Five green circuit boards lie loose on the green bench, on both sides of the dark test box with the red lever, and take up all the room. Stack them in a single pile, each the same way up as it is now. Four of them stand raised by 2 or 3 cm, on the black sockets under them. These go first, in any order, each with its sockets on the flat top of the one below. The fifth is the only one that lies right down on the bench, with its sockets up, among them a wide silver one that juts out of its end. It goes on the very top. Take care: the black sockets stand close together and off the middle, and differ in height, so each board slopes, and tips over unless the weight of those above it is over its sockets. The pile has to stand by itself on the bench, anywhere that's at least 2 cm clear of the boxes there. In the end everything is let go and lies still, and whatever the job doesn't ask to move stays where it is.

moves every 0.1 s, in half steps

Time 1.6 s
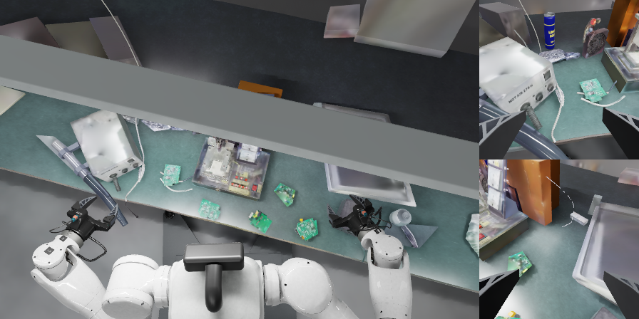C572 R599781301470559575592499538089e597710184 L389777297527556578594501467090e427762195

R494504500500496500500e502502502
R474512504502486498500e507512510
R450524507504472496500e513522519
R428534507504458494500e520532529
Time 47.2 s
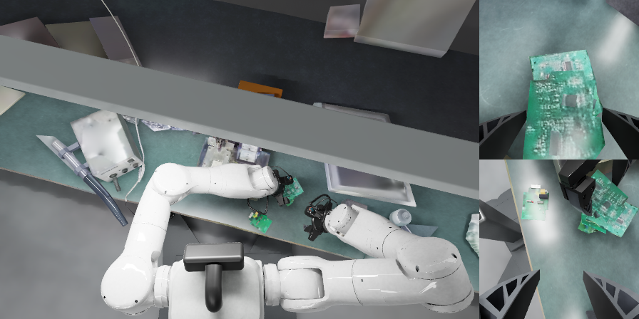C572 R572792284474595516551500586046e602658242 L555816318544589509531495405089e455722300

L496486498
L490478499
L484476497
L482476497
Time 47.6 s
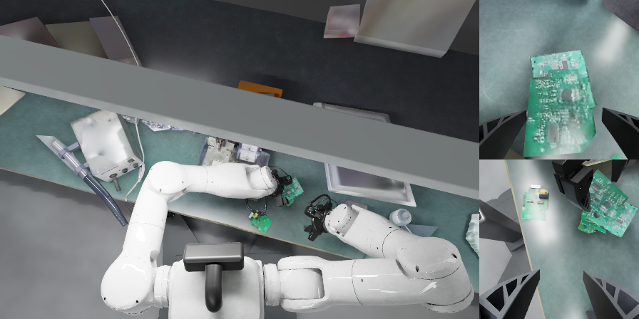C572 R572792284474595516551500586046e602658242 L553812317544589509530494405089e452720301

L480476497
L480476497
L482476497
L488482499e488478505
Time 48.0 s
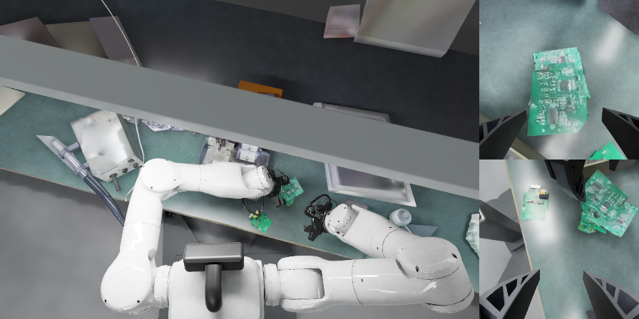C572 R572792284474595516551500586046e602658242 L549807315544589509531494405089e447717302

L486484497e488476505
L478484496
L476482494502500502500
L476482494
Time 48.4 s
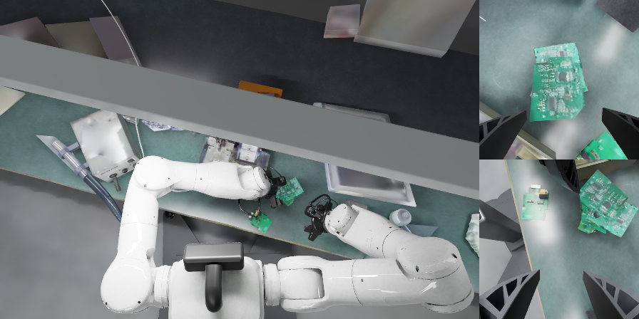C572 R572792284474595516551500586046e602658242 L546804313543590509530495405089e444714302

L478480494
L476482494
L478480494
L482484495502500500500
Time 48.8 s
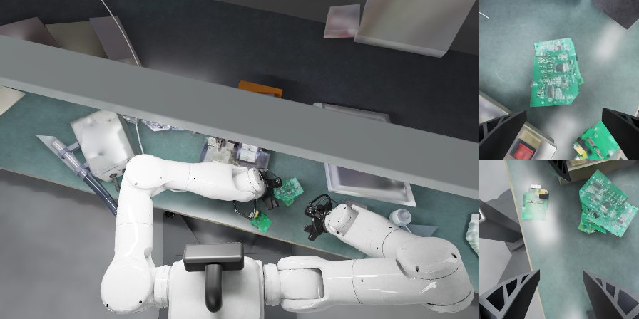C572 R572792284474595516551500586046e602658242 L541801312543590509530495405089e439711303

L482484497
L479482493e482476501
L478480494e480474501
L476482496
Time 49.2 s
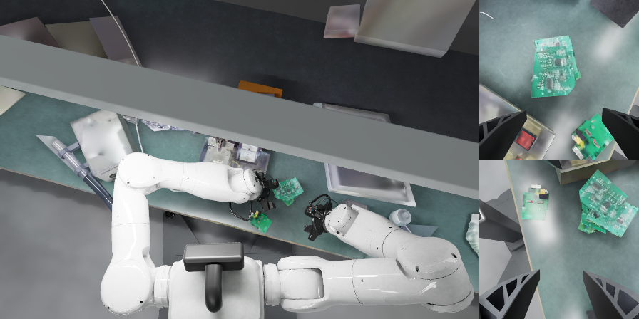C572 R572792284474595516551500586046e602658242 L538797310543590510530496405089e435708303

L476482494
L476482494502500500500
L478480494
L482484495
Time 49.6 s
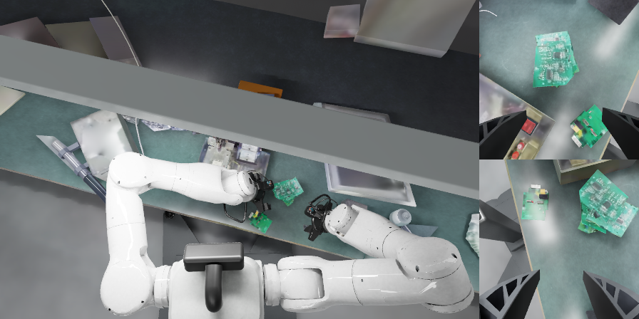C572 R572792284474595516551500586046e602658242 L533794308543589510530496405089e431705302

L482484495
L478482494502498502500
L478480494
L479480491
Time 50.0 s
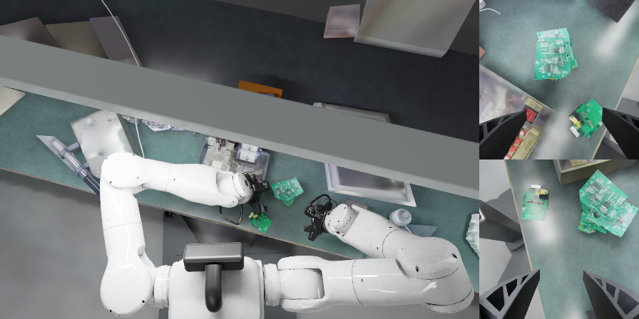C572 R572792284474595516551500586046e602658242 L529791306543590511530497405089e427703302

L478480494
L478480494e479474493
L478480494e479472493
L480486495
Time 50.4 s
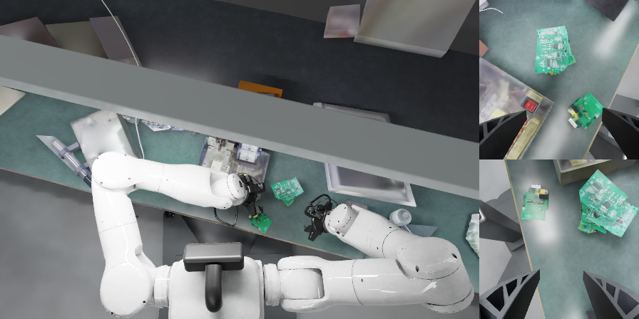C572 R572792284474595516551500586046e602658242 L525787304543590511530497405089e423699300

L480486495
L478484494
L478482494502500500500
L478480494
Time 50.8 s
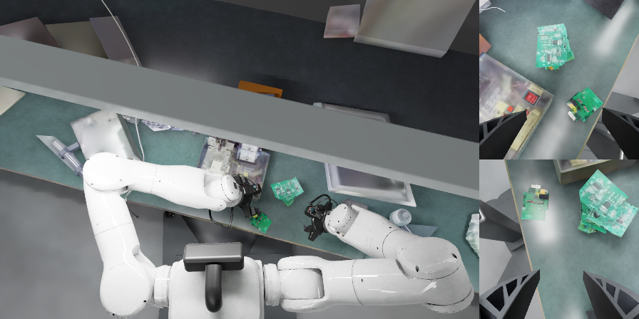C572 R572792284474595516551500586046e602658242 L521784302543590511530498405089e419697299

L477480492
L478480494
L478482494502500502500
L482484495e487476491
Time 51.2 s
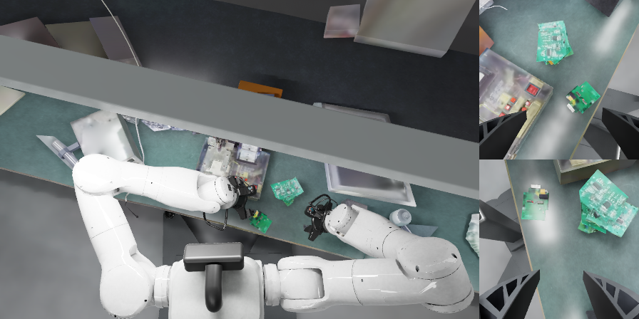C572 R572792284474595516551500586046e602658242 L517781301542590512530498405089e415694297

L486484495
L484486497
L484488495
L484488495
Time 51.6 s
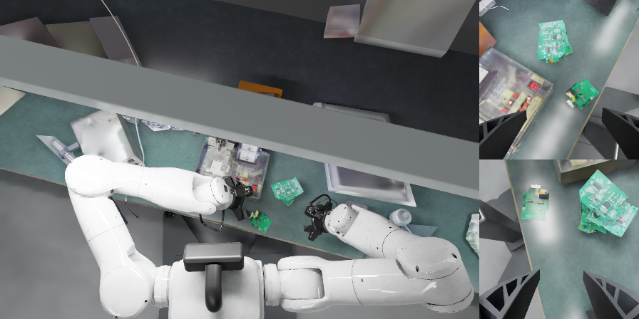C572 R572792284474595516551500586046e602658242 L514778299542590512530499405089e412691295

L486490495
L488490497
L490492495
L492492497
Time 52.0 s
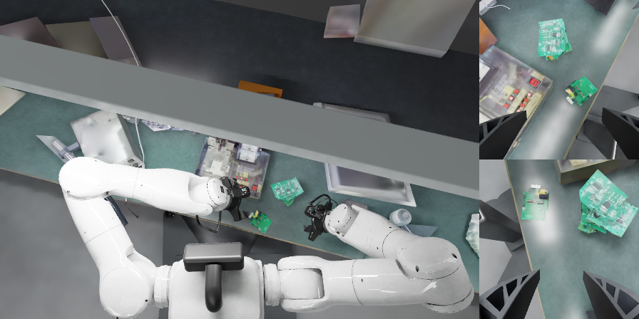C572 R572792284474595516551500586046e602658242 L512777298542590512530499405089e410690294

L492492497e496482494
L492492499e496480494
L492494499
L494494498
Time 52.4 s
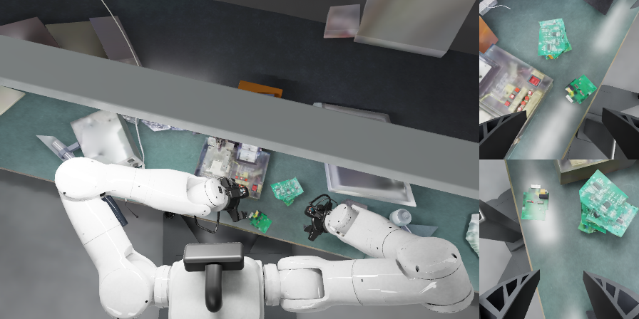C572 R572792284474595516551500586046e602658242 L511776298542590512530499405089e409687293

L494494496502500500500
L492494497
L492494499
L492494499
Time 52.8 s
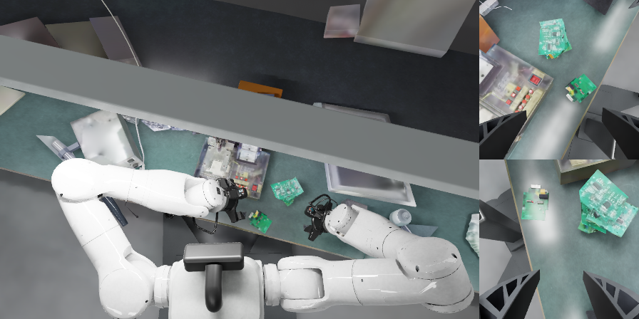C572 R572792284474595516551500586046e602658242 L509775298542590513530500405089e408687292

L492496497
L492496497
L492494499
L494494498e498484494
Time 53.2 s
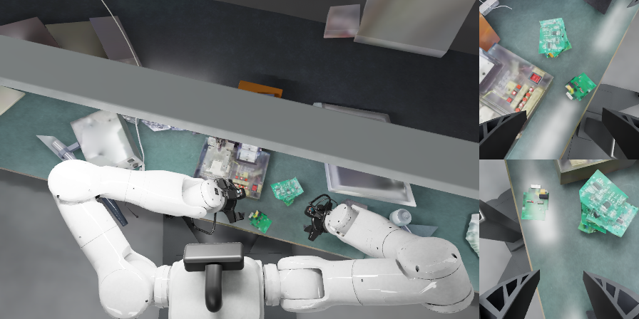C572 R572792284474595516551500586046e602658242 L508774297542590513530500405089e406686291

L496496498e502486496
hold
hold
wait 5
R496502500500498502500e504504502
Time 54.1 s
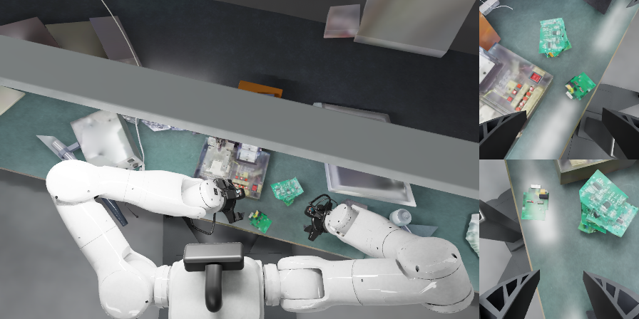C572 R572792284473595516551500586046e602659242 L508773297542590513530500405089e406684291

R484512501498494504500e513518507
R468526502499492508500e525538514
R450538503501488512500e535558520
R436546506503486514500e543576519
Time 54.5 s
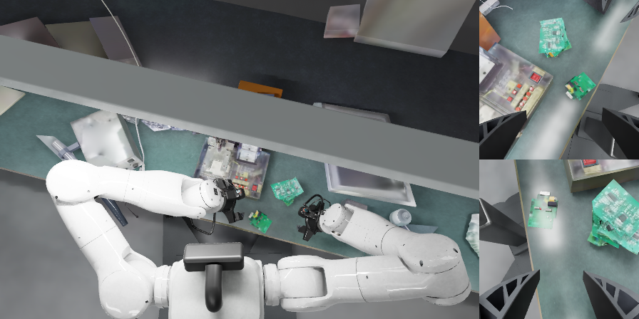C572 R566796284468594514545502589046e606665244 L508773297542590513530500405089e406684291

R422552507503488518500e545594515
R412552510505490522500e545610509
R409552512507494522500e538620497
R409550516509500521500e531628486
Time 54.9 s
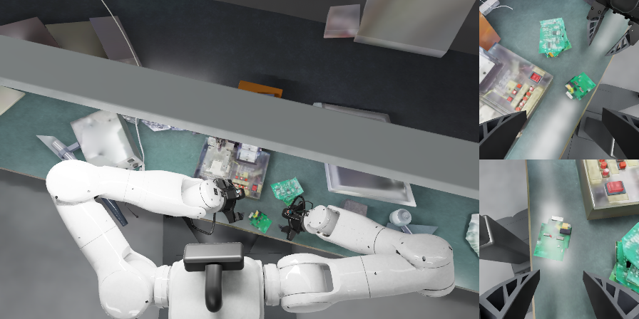C572 R550807286455588514537504593046e615687246 L508773297542590513530500405089e406684291

R413544520509506521500e520632471
R423540523511512519500e509628455
R438538524511518517500e496622446
R451538519507522514500e486612437
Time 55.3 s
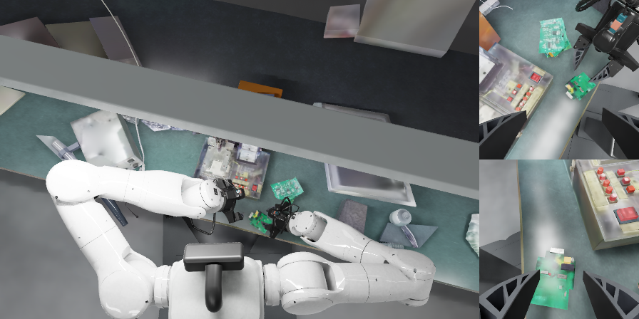C572 R533817291445580526545501589046e617715237 L508773297542590513530500405089e406684291

R473536522507526510500e477596429
R485534517507526508500e473582430
R499532510502524504500e470564436
R504528506500522502500e472548446
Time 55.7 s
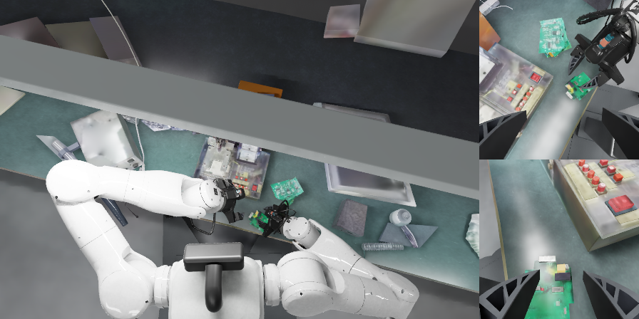C572 R531823294447577537558500582046e612730224 L508773297542590513530500405089e406684291

R506522506500518500500e477534459
R506514502500510500500e484520475
R502504502e493508488
hold
